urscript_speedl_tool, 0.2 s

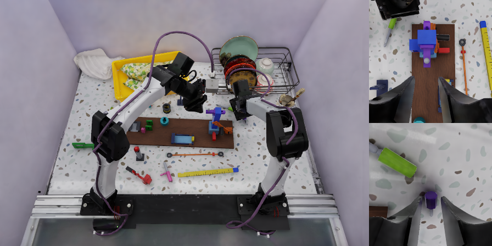R 286 945 568, 19 87 47, 92 -32 23, 28. L 71 760 500, 76 66 -2, -3 0 -100, 36. Camera 966, 0 87 49, 100 -1 0

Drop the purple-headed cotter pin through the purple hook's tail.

speedl(in_tool([0.001, -0.001, 0.000, 0.00, 0.00, 0.00]), a=5) # right
rq_move(180) # right
speedl(in_tool([0.000, 0.000, 0.000, 0.01, 0.02, 0.02]), a=5) # left
rq_move(149) # left
